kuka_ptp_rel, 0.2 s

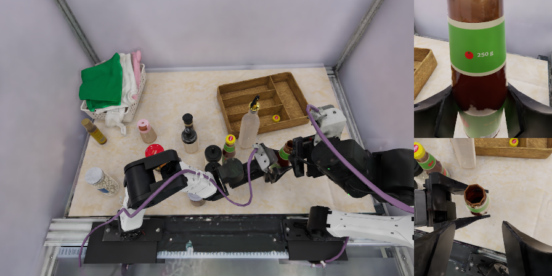R joints 68 48 77 -79 41 37, 146 -207 307, 77 21 -60, 27 -96 1, 58. L joints -71 115 52 72 0 1, 188 -202 176, 34 -93 15, -94 -35 0, 51. Camera -110 22 860, 49 3 -87, 0 -100 -4

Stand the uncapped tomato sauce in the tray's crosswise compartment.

R: PTP_REL {A1 -9.35, A2 0.00, A3 -4.81, A4 8.67, A5 -6.73, A6 -7.41}
R: GRIP(53.6)
L: GRIP(37.3)
